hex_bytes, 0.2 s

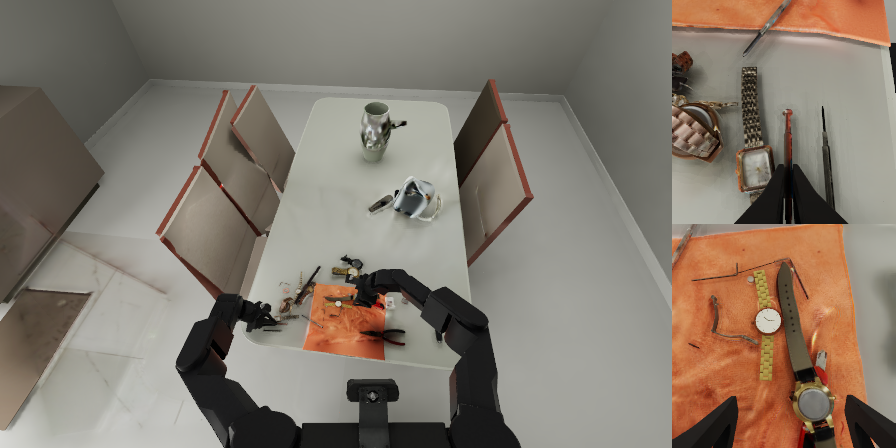R 41 1140 588, -52 84 11, 19 -1 98, 65. L -276 1190 507, 73 69 -2, -2 0 -100, 6. Camera 1200, -3 77 64, 100 3 0

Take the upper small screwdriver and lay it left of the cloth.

7F780480080080080055F8038047F47FE7FE7F8D54
